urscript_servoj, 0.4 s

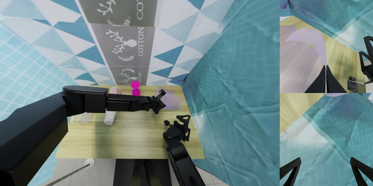R joints 31 1 16 -110 100 31 70, 297 -269 164, 50 -84 -20, 63 21 74, 99. L joints 46 -17 -99 94 71 10 -14, 407 -138 171, 10 -84 -54, -87 -34 37, 1. Torso joints 0. Base. Camera 220 25 667, 50 0 -87, 0 -100 0
servoj([0.5471, 0.0100, 0.2772, -1.9194, 1.7431, 0.5481, 1.2214]) # right
rq_move(2) # right
servoj([0.8036, -0.3005, -1.7253, 1.6386, 1.2369, 0.1819, -0.2404]) # left
rq_move(252) # left
set_torso([0.000])
set_base([0.000, 0.000, 0.0000])

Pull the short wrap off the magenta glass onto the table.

rq_move(0) # right
servoj([0.6889, -0.3354, -1.6894, 1.4373, 1.1702, -0.1113, 0.0211]) # left
rq_move(255) # left
